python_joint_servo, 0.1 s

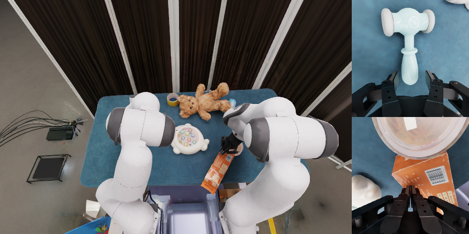R joints 17 6 -23 -153 38 131 -23, 327 -219 71, -25 46 -85, -88 -48 0, 3. L joints -40 29 39 -129 -28 126 35, 433 244 38, -37 -7 -93, -79 -51 35, 46. Camera -114 39 1102, 56 1 -83, -2 -100 -3
right.servo_j([0.290, 0.104, -0.408, -2.663, 0.660, 2.285, -0.400])
right.gripper.move(0.003)
left.servo_j([-0.697, 0.508, 0.687, -2.260, -0.484, 2.205, 0.603])
left.gripper.move(0.046)

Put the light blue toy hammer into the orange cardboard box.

left.servo_j([-0.685, 0.519, 0.672, -2.266, -0.499, 2.230, 0.615])
left.gripper.move(0.006)
